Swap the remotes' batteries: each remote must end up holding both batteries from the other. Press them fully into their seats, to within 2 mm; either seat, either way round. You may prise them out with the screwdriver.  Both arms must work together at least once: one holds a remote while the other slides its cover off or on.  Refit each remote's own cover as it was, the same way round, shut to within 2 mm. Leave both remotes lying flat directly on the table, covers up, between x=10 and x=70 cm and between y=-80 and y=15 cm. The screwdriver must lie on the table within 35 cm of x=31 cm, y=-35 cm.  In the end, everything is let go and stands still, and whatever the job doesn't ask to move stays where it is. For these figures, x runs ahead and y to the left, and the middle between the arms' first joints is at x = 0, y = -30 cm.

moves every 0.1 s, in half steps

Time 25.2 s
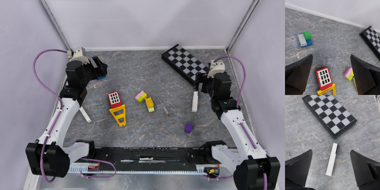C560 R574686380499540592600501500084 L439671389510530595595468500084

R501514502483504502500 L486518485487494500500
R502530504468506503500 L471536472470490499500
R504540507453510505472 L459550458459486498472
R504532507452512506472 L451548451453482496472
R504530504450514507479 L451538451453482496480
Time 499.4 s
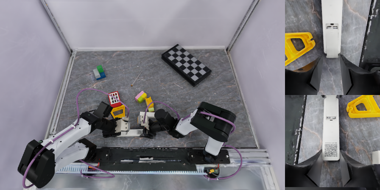C560 R488735325411545498499502600036 L456731326549587504501504400037

L459508494493498504500
L472508485492504502500
L486506480491506500500
L496504479492508497500
L499502480492506497500
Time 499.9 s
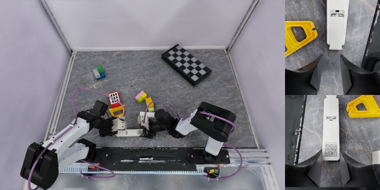C560 R488735325411545498499502600036 L451732327547588505503504400037

L502502481492506497475
L502502481492504497475
L504502485494504496481
L504502489494502496500
L501502493
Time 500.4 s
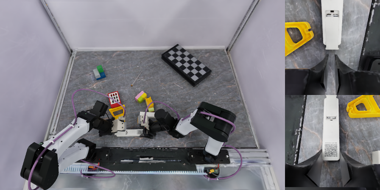C560 R488735325411545498499502600036 L451732325548588502501501400012

L500502496
hold
L508504498
L515504499
L522504500
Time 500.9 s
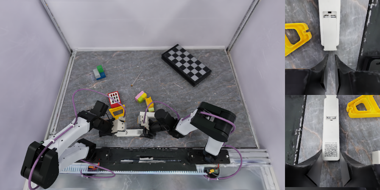C560 R488735325411545498499502600036 L452732324549587499500499400012

L527502505
L525502510
L521502512504494500500
R497498499 L520498517506494499500
R496494500502500504490 L521494521509496496500
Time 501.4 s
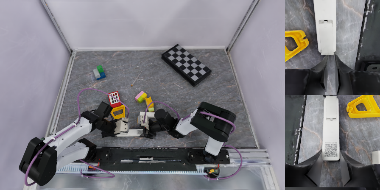C560 R488735325411545498499502600036 L455733323548588497499497400012

R494492501 L527492522509498491500
R493488504503500505490 L532490524510498488500
R490486503504500507490 L535486525511500486500
R488484504504498507490 L540484527512502483500
R487480504504498509490 L538484526513502485500
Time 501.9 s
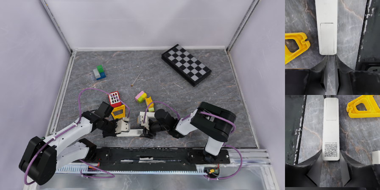C560 R488735325411545498499502600036 L456733323549587498500498400012

R485478505505498511490 L532486524511500486500
R484478504504498509490 L532486524511500486500
R485478505504498509490 L531486522511500486500
R485478505504498509490 L532486524511502486500
R485478505504498509490 L531486522511502486500
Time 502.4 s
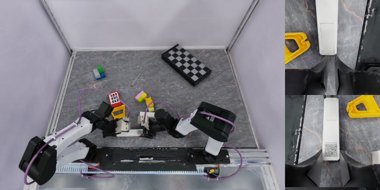C560 R488735325411545498499502600036 L456733323549587498501498400012

R484478504504498509490 L529486523511502486500
R485478505504498509490 L529486523511502486500
R485478505504498509490 L529486523511502486500
R484478504504498509490 L529486523511502486500
R485478505504498509490 L529486523511502486500
R485478505504498509490 L529486523511504486500
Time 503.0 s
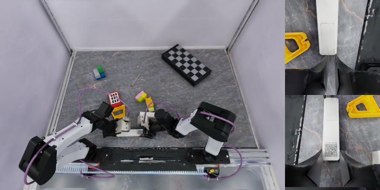C560 R488735325411545498499502600036 L456733323549587498501497400012

R484478504504498509490 L529486523512504487500
R484478504504498509490 L529486523512504487500
R484478504504498509490 L529486523511504486500
R485478505504498509490 L529486523511504486500
R484478504504498509490 L529486523511504486500
R484478504504498509490 L529486523511504486500
R484478504504498509490 L529486523511504486500
R488484504504500507490 L521490519509502491500
R493490504503500505490 L512494514508502494500
R496494502501500502490 L503496510507500496500
R501500502500500500490 L492498506506500499500
L479490506506500499519
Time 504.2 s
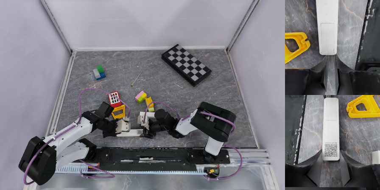C560 R488735325411545498499502600036 L456732323548587499501498400014

L463482507504500500519
R499500503 L461466506504500500514
R500500504 L458460496499502507500
R499500507 L464460487496504511500
R499500507 L467478478493504513500
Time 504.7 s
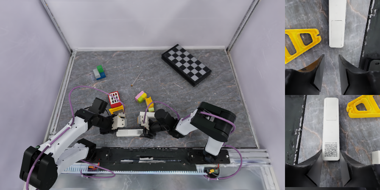C560 R488735325411545498499502600036 L455725328553584505501505400030

R499500507 L465486475490502512500
R500500509 L465490475488500513500
R499500512 L465486479490498512500
R499500512 L469484482493498513500
R498500510 L471486481493498513500
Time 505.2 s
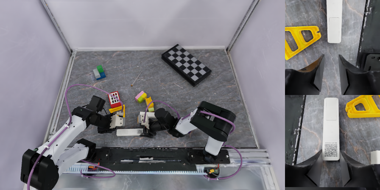C560 R488735325411545498499502600036 L453721327553585503501503400030

R499500507 L470488479493500513500
R499500507 L469488482493498513500
R497500508 L469494482493498513500
R499500507 L471498481492498511500
R499500507 L473504482492498511500
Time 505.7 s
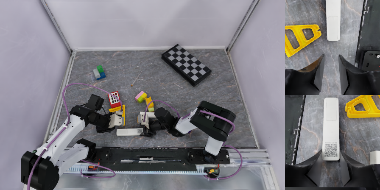C560 R488735326411545497498502600036 L452718327553585503500503400030

R498500505 L475504481492498511500
R498500505 L476504483494498510500
R498500505 L477504485494498510500
L479504486496498509500
L484504490496500509500
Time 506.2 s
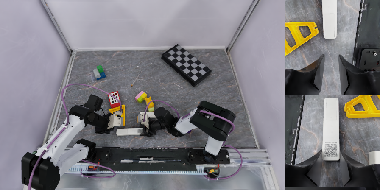C560 R488735326411545498498502600036 L451718325552586501501500400030

L488504495499500507500
L488504499499500507500
L492504502
L495502503
L497502504
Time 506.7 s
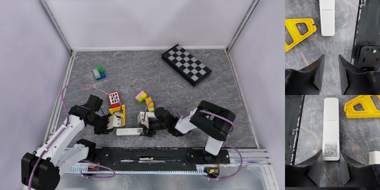C560 R488735326411545498498502600036 L449719324549587500500500400030

hold
hold
hold
R500500500500502500521
R500500500500502500521
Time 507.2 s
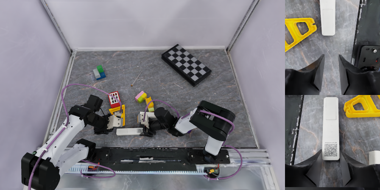C560 R488735327411545498499502600045 L449719324549587500500500400030

R500500500500502500518
hold
hold
hold
hold
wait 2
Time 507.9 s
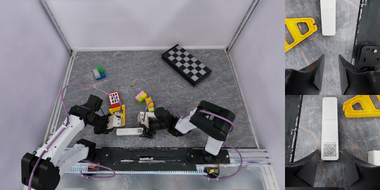C560 R488735327411545499499501600055 L449719325549587501501500400030

R509482496
R516466496
R525450496
R529434495
R531416505503494510500
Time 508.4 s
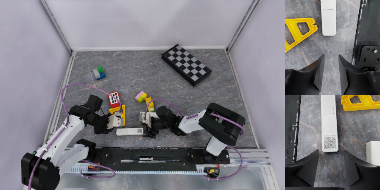C560 R493732327413550502504503600055 L449719325549587501501501400030

R534408510504492512500
R538406510504490512500
R541406506504486512500
R521422496504484513500
R499436494505482515500
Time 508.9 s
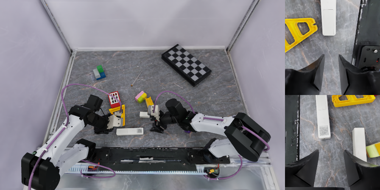C560 R503722331414551505508504600055 L449719325549587501501501400030

R481450489505480515500
R477454494506482517500
R472448498510484520500
R470446502511486521500
R472450503510488520500
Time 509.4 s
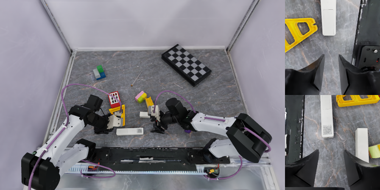C560 R502721330414551500504506600055 L449719325549587501501501400030

R479458502509490518500
R486468503506494513500
R492480502504496509500
R497490504
hold
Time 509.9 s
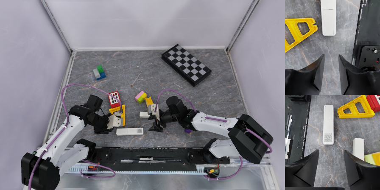C560 R500716330410544498499502600055 L449719325549587501501501400030

R502504504
R503506501
R503506501
R503506501
R503506501
R503506501
R502506499
R502506499
R502504499
R502506499
R502504499
R502504499
R502504499
R502504499
R502504499
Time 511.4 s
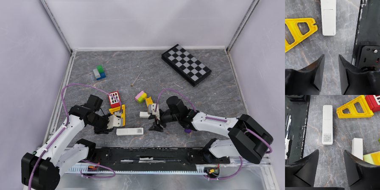C560 R500716330410544499499502600055 L449719325549587501501501400030

R501504497
R501504497
R501504497
R501504497
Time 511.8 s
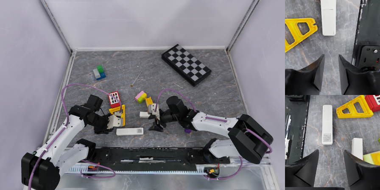C560 R500716330410544499500502600055 L449719325549587501501501400030

done
